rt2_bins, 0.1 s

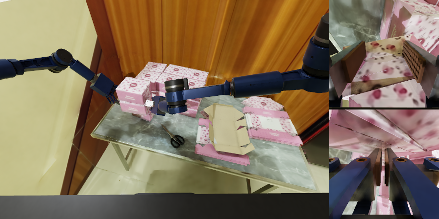R 566 70 203, 70 35 -62, 70 -19 68, 3. L 605 228 195, 8 -55 -83, 94 -23 25, 50. Base. Camera 19 0 746, 68 0 -73, -1 -100 0

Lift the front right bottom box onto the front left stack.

0 128 128 128 128 128 128 240 128 128 128 128 128 128 83 130 131 127
